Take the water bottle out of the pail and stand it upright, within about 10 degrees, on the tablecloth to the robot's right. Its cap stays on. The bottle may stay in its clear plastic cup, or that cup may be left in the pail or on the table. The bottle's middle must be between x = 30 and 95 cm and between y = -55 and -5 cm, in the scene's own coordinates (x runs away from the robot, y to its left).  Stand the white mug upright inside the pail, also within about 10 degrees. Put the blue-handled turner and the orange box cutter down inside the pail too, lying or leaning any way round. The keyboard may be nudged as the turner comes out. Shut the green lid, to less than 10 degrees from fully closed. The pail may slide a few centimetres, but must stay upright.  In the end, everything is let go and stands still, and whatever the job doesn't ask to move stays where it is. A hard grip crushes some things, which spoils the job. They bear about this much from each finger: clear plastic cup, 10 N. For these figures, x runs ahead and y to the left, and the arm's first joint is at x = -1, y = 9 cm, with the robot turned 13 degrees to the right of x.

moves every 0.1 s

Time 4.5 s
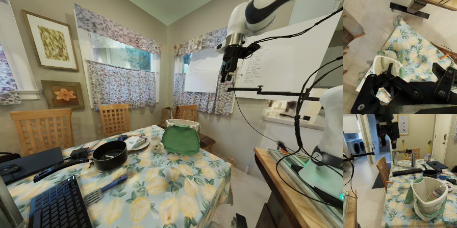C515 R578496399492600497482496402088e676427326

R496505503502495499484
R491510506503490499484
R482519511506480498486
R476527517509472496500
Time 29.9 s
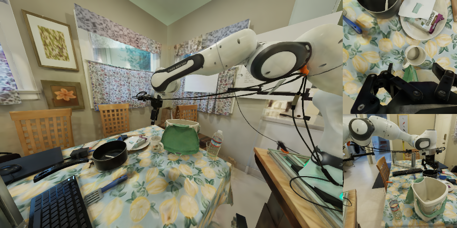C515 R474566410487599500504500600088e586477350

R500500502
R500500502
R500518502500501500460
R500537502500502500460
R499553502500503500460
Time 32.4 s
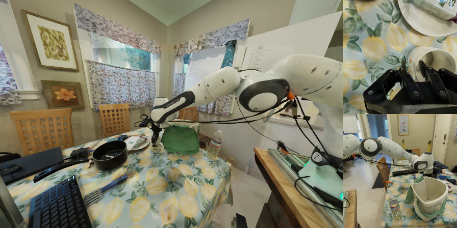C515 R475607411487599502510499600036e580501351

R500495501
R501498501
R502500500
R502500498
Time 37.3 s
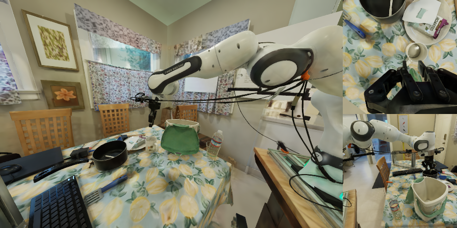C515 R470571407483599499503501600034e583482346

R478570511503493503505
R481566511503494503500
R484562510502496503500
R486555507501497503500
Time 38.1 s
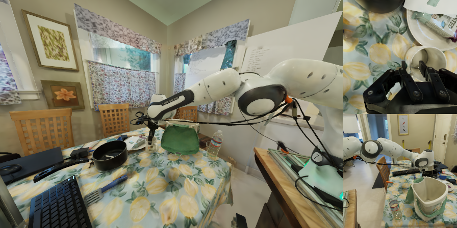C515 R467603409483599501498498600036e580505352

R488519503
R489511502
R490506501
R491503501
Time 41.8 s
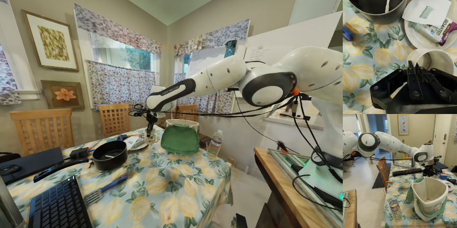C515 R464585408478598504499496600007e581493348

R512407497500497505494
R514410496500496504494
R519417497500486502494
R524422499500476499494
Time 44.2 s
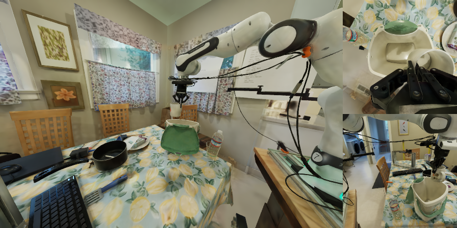C515 R521541436498598482402501520007e604456362

R504492498
R503495499
R502498499
hold
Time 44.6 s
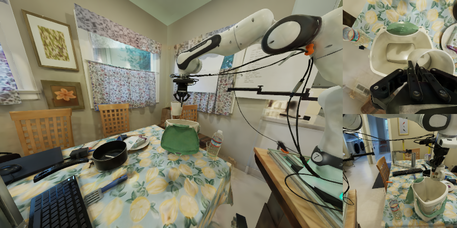C515 R522538435497598482402501518007e605454361

R500503501
R499503501
R498502502
R498501503
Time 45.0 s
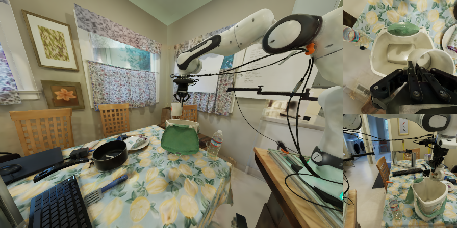C515 R522539435498598481402501518007e605454361

R498500503
R497500503
R498501503
R498501502
R498501502
R499501501
hold
R499512501
R499523500
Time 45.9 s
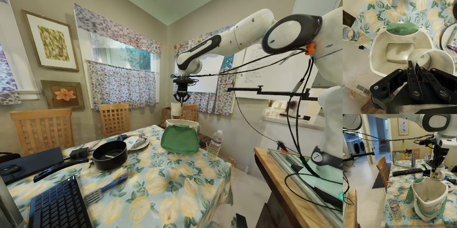C515 R522540436497598482402500518007e605454361

R500544499
R501561497499499500494
R501572495
R501576494
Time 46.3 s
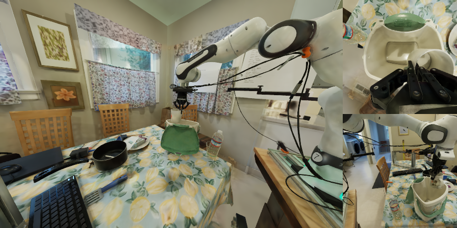C515 R523556436499599483402502518007e602458362

R499576494497500502494
R499573494497500502494
R499571495497501503494
R499571496497501503494
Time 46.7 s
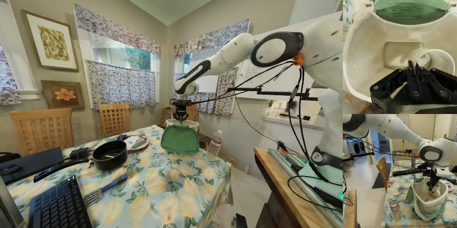C515 R523576434500598483401503517007e598464364

R498566497497501503494
R498562499497501503494
R497552500498501503494
R496544501498501503494
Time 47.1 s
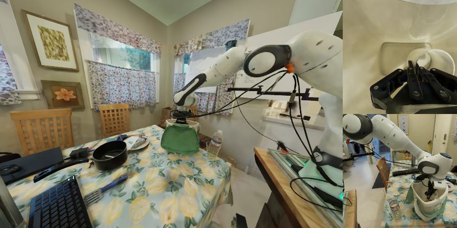C515 R525598433500598482401503517007e594473366

R494532502498501503494
R493524502498501503494
R492516503498501503494
R492511503498501503494
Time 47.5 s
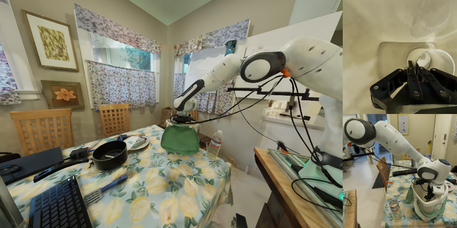C515 R525605433500598482401503517007e593478368

R493506502498501503494
R494504502498501503494
R495504501498501502494
R495504500498501502494
R495504500498501502494
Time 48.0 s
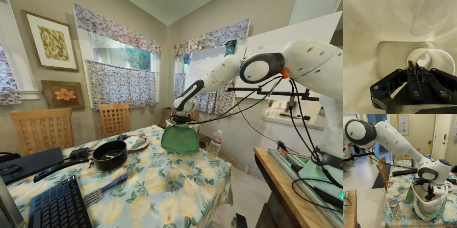C515 R524605434499598482401502517007e593479368

R496504500498501502494
R497503500
R498503500
R499502499
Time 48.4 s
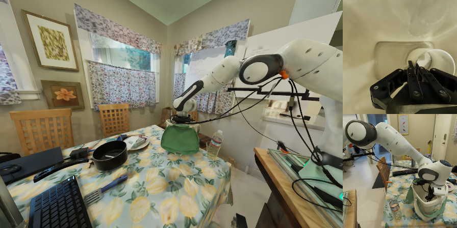C515 R523606434497598481402500518007e593480369

R500502498
R501501498
R501501498
R501501498
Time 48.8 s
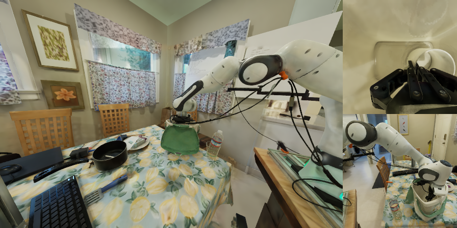C515 R522606434497598480402500518007e593480369

R501501498
R502501498
R502501498
R502501498
R502501498500500500534
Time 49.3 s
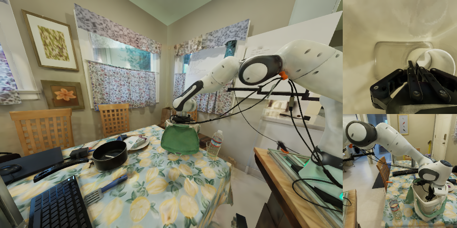C515 R522606434497598480402500518007e593480369

R502501498500500500534
R502501499500500500532
R501499500500500500522
R501485501501500500513
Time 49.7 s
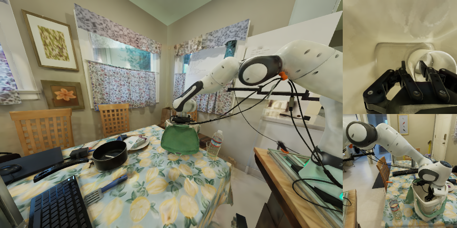C515 R523607433497598479402501517039e593480369

R500471501
R500446501
R502424501
R505408499
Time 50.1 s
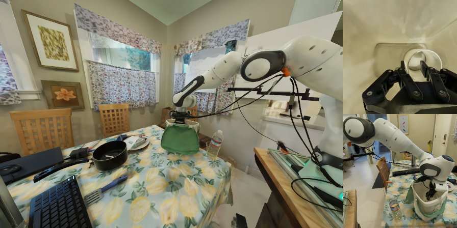C515 R520595434495598479401499517040e594475368

R508402498501499498500
R511408491504489498500
R512417485507479498500
R511430478510469498500
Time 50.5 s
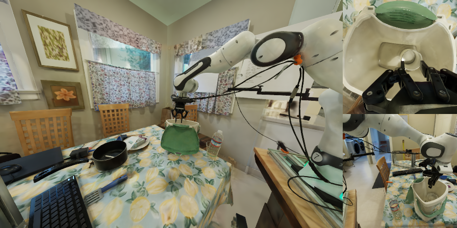C515 R519568433496598481400497504040e599462363

R511440475511463498500
R510450472512459499500
R511456471511458501500
R510466466510457504500
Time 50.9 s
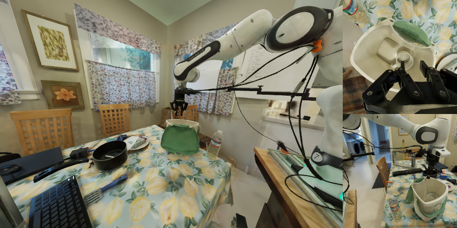C515 R518553426501600490407497464040e604452356

R507474463509457506500
R505486457507457509500
R504494451506457511500
R504500448505457512500
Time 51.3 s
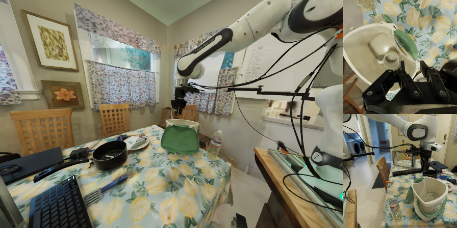C515 R515549413494600493431491428040e610444350

R504502447504456512500
R504502446504456513500
R502501446503457514500
R500501445502457515500
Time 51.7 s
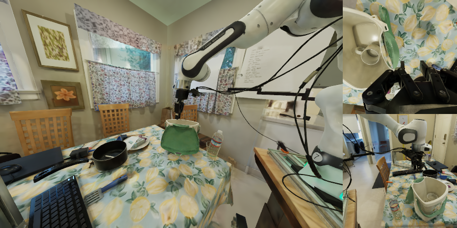C515 R513552397486599490471487405040e616439346

R500501446502458515500
R499500447502458515500
R499500448502458515500
R498500449502458515500
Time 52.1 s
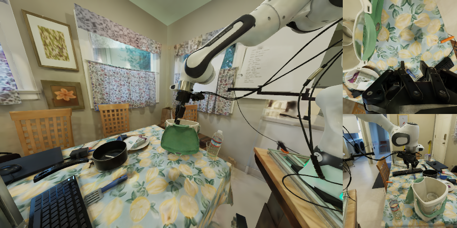C515 R511553380480596481516484403040e619437344

R498501450503458516500
R498502450502458516500
R498504450502458515500
R498508450501458514500
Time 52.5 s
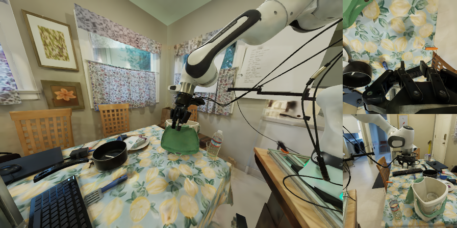C515 R509555364477593470558489419040e619436343

R497513449500458514500
R496522447498458512500
R495531445496458510500
R494542444494457507500
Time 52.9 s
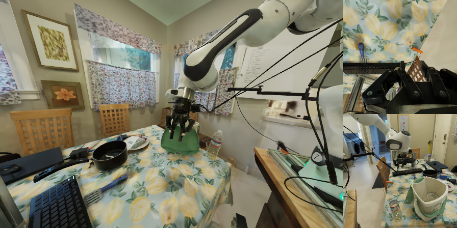C515 R509561346482589459587495452040e616439343

R490549443492457505500
R486555443490458504500
R484559444489458503500
R483562446490458502500
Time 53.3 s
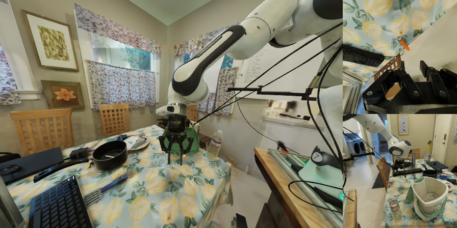C515 R508575326500583445600495493040e603449345

R483564447490457502500
R483560452492461502500
R483556456493464502500
R484544468495472502500
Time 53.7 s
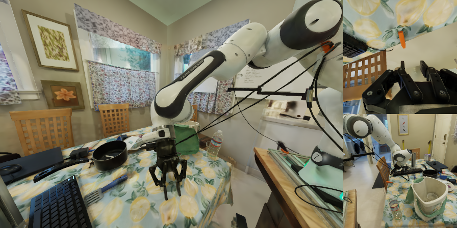C515 R507591309521577440595498531040e590467346

R485534477497478502500
R487521490499486501500
R490511499501491501500
R492505504502495501500
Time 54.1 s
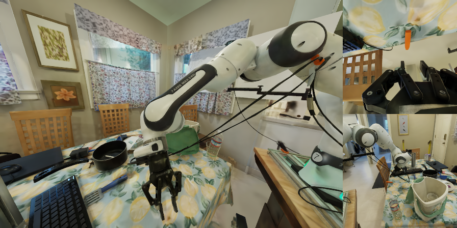C515 R505597304529575440590500543040e584477345

R495502505503496501500
R497502504503497501500
R498503504503497501500
R499503502502497500500
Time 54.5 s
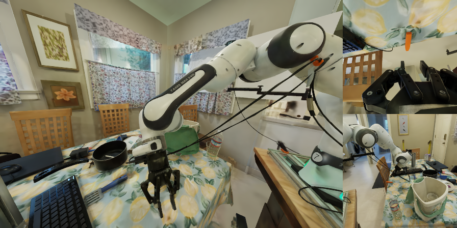C515 R504597306529576441590500544040e584478345

R499503500
R499503499
R499502499
hold
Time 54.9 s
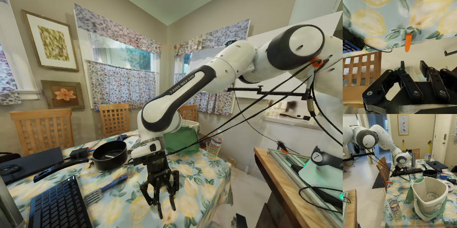C515 R504598305530576443589500546040e583479345

hold
hold
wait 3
R506525493
R511551485500500500500
